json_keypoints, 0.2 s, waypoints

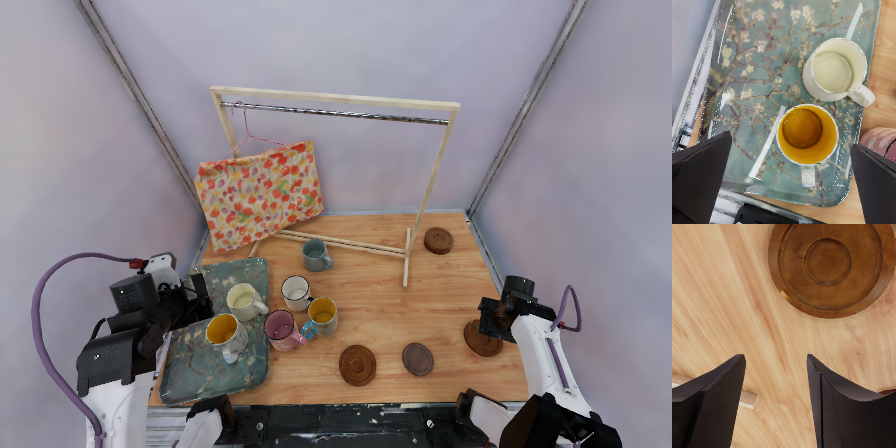R 236 -408 107, 26 -30 -92, -88 31 -35, 48. L 213 364 281, 72 21 -66, 28 -96 0, 90. Camera -55 1 873, 66 1 -75, -1 -100 -3
{"right": {"points": [204.9, -372.6, 217.2, 266.2, -418.8, 119.0, 206.6, -397.9, 95.2]}, "left": {"points": [126.2, 339.1, 360.1, 228.1, 311.0, 281.0, 197.8, 416.8, 280.9]}}

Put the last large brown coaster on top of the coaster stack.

{"right": {"points": [173.5, -372.6, 207.4, 230.7, -420.1, 107.2, 172.1, -393.3, 84.3]}, "left": {"points": [125.9, 339.0, 360.3, 227.8, 310.8, 281.3, 197.6, 416.5, 281.2]}}
